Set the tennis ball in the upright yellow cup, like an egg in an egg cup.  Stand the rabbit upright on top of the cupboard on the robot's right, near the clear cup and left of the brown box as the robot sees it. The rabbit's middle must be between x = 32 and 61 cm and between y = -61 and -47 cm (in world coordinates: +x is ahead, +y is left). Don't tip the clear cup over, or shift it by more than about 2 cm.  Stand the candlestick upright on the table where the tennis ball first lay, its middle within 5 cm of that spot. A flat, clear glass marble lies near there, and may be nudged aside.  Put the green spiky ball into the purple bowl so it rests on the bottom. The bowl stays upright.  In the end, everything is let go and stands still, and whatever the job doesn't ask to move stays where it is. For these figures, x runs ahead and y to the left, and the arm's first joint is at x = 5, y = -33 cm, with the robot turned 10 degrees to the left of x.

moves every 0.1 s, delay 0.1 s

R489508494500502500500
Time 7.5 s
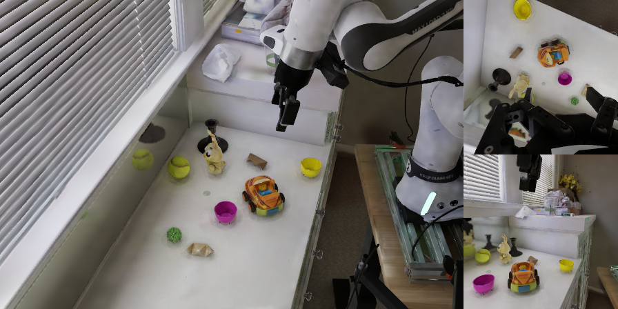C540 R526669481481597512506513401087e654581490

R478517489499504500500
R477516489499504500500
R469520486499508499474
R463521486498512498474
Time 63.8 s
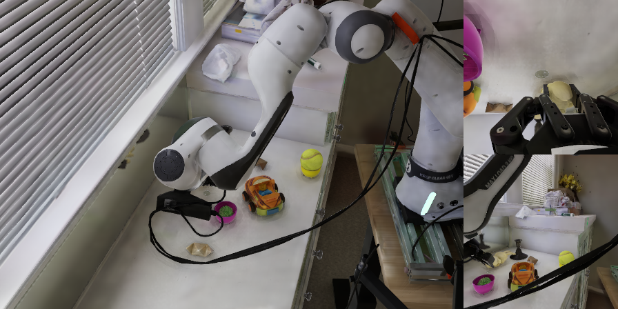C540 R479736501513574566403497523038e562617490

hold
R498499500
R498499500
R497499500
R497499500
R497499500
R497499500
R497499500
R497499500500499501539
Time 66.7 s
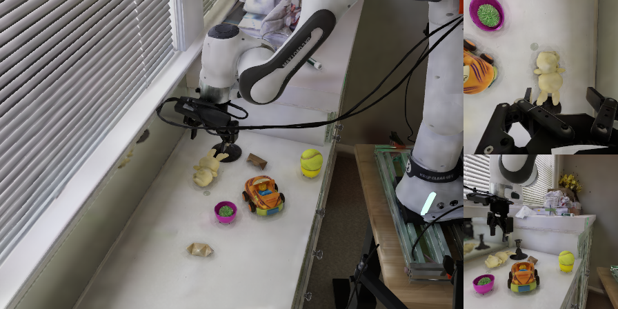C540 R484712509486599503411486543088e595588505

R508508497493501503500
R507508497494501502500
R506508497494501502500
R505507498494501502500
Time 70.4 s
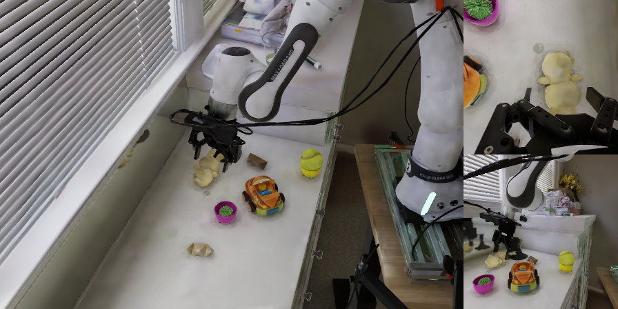C540 R485733510480597486411487544088e586596516

R494508502
R495506502
R495504503
R496503504
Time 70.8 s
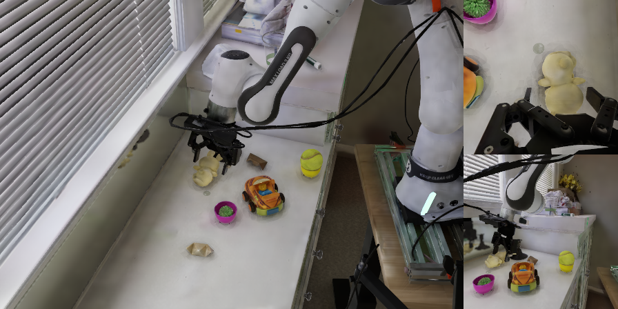C540 R484735509480597487411487543088e585597516

R496503504
R496503504
R496502502502500500460
R497502501501501499460
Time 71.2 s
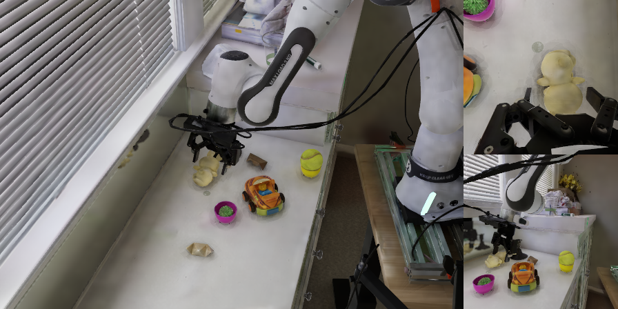C540 R484735510480597487410487542084e584597516

R497501501501501499460
R498501501501501499460
R500501501501500499460
R501501500500500499460
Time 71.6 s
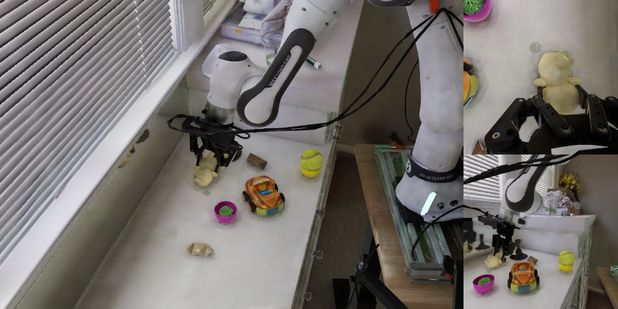C540 R482735510479597489411486543053e584597516

R502501500500500499460
R502501500500500499460
R502501500500500499460
R502501500
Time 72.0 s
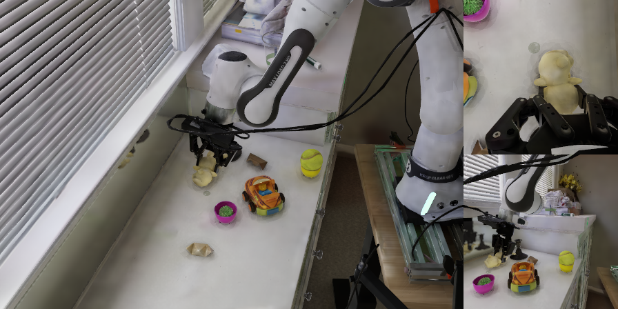C540 R482735510479597489411486543053e584597516

R502501500
R502501500
R502501500
R502501500
R502501500
R502488500
R502474500
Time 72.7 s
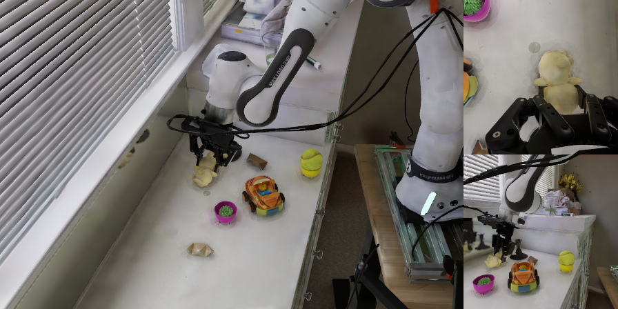C540 R483735510480597489411487543053e584597515

R502452500504500498490
R502431501507500498490
R505414501513500496490
R505430500512500497490
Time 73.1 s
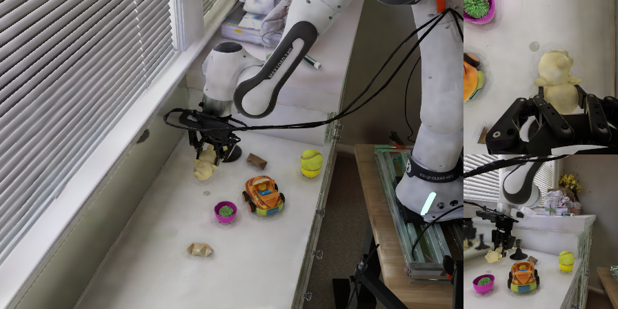C540 R483724511485599493410489542053e589593511

R510428501516500496490
R517430505519500494490
R523425509522500492490
R532422511523500492490
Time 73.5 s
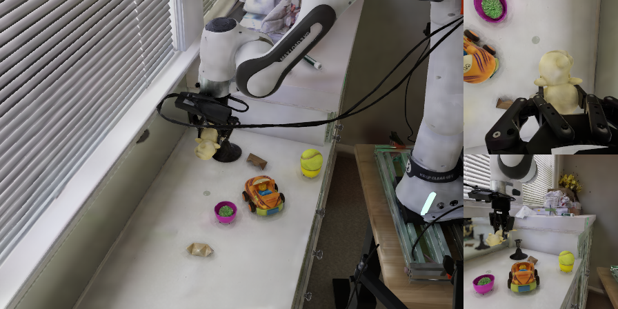C540 R487705512493599511409489539053e598586502

R539423512523500492490
R551432515523500492490
R559441517524499492490
R559457516521499493490
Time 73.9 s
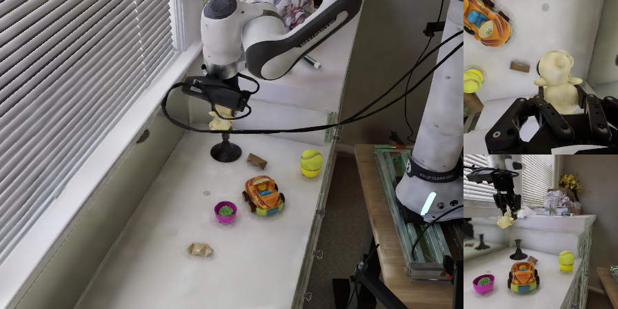C540 R499684517504593535408490537053e609581495

R558470514518498494490
R556479512516498495490
R543487508512498496490
R542488508511498496490
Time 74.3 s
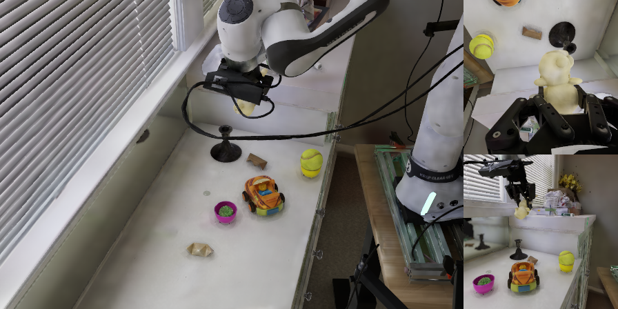C540 R514676523511585551407491536053e620579490

R542487509512497496490
R546486512514497495490
R538488508511497497490
R540487509511497496490
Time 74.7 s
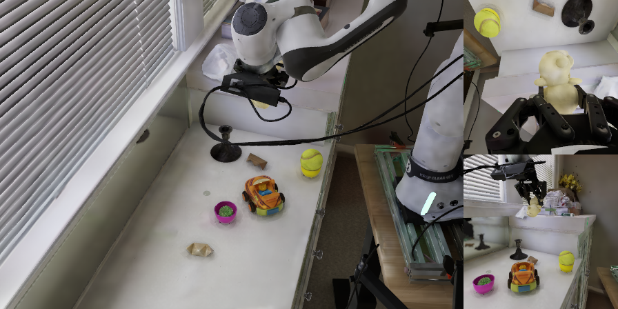C540 R525673527516578561407492535053e627578487

R541486512512497496490
R545485515514497495490
R537488511511497496490
R538488513512497495490
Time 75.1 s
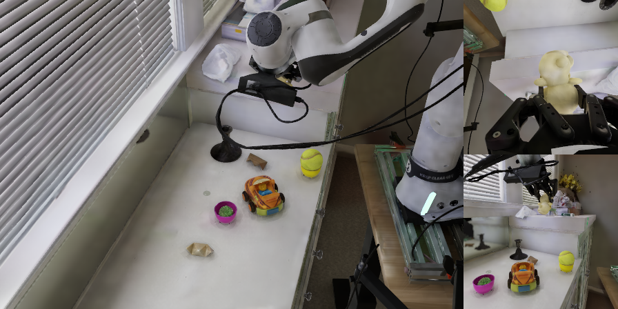C540 R535669532520569570406493534053e634578484

R539487516513497495490
R542486521514497494490
R534489516511497495490
R534489519511497495490
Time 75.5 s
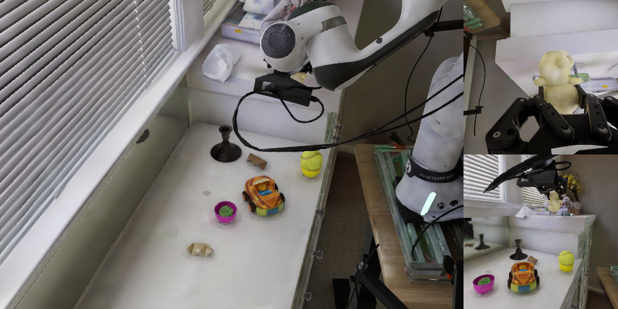C540 R544666537523559577406494533053e639579481

R534487522512497494490
R537486528514497493490
R531490522511497494490
R531492524509497495490
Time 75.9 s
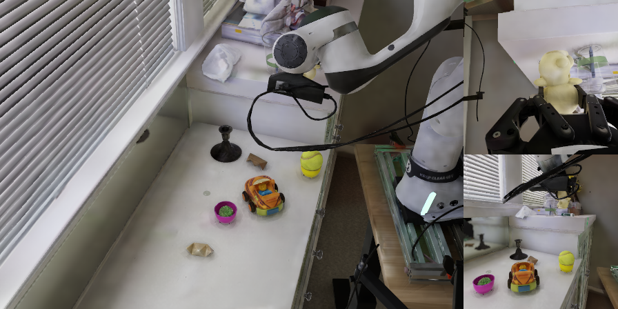C540 R552662544525548584405495532053e645580479

R530494524507497495490
R529495525507497496490
R524498520504497496490
R517505516502497497490
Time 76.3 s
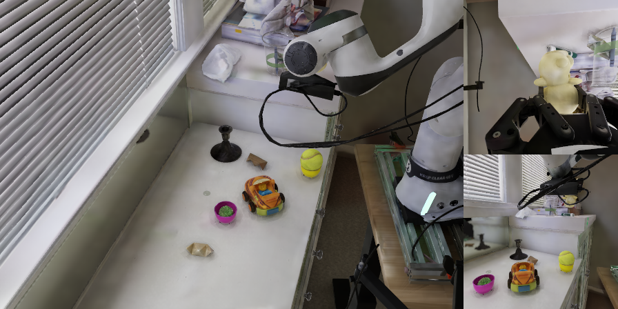C540 R560659552527539588405495532053e649581476

R511510514500496498490
R507513513499496498490
R506514512499497498490
R504512508499497499490
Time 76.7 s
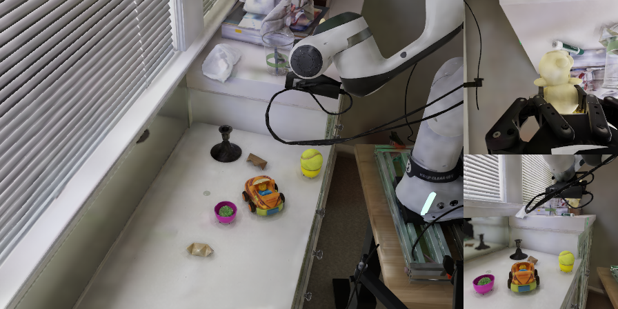C540 R564661556528536589405496531053e651582475

R501512505498497499490
R498514502498497500490
R497515502498497500490
R496517502498497499490
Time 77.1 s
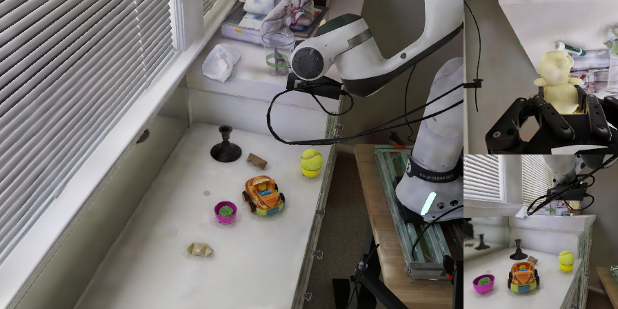C540 R564662557527536589405496531053e650582475

R496517502498497499490
R496514502498498499490
R497512501498498499490
R497509501498498499490
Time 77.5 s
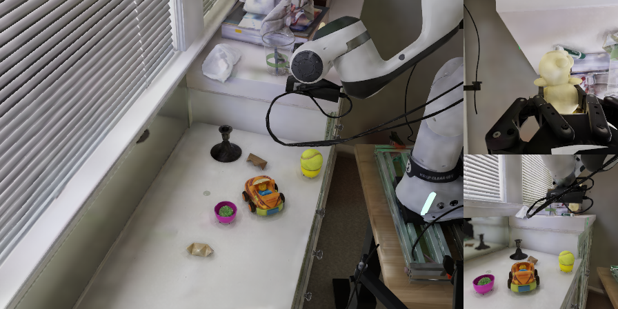C540 R564664558527536589405496531053e649581476

R497508500498497499490
R497507500498497499490
R498506500498498499490
R500504500
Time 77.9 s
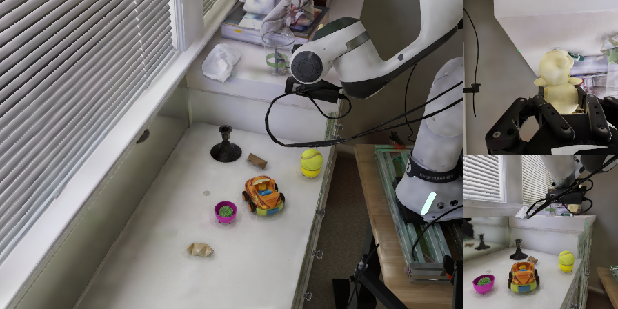C540 R563666558526537589405495530053e648581476

R501502500
hold
hold
hold
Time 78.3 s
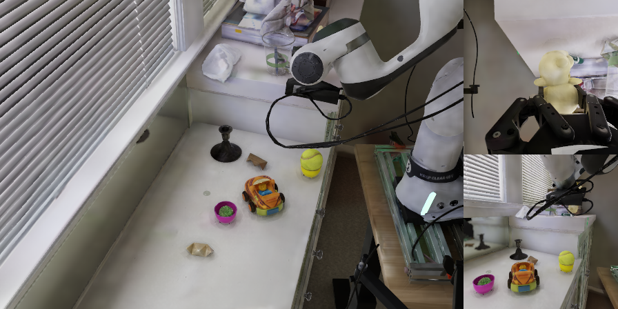C540 R563666558526537589404497529053e648581475

hold
hold
hold
hold
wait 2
